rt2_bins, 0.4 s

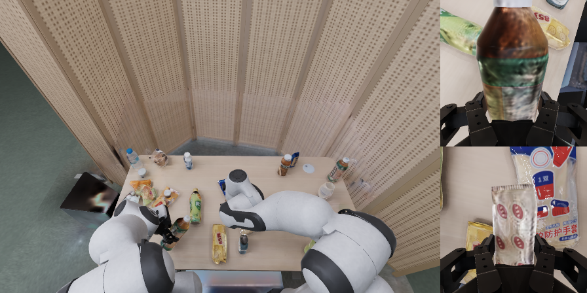R 373 5 150, 0 0 -100, 23 -97 0, 50. L 269 293 115, 1 -49 -87, -89 -40 22, 59. Camera -62 63 1157, 65 2 -76, 2 -100 0

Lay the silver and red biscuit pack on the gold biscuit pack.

0 85 165 117 128 127 107 103 125 103 133 67 93 98 151
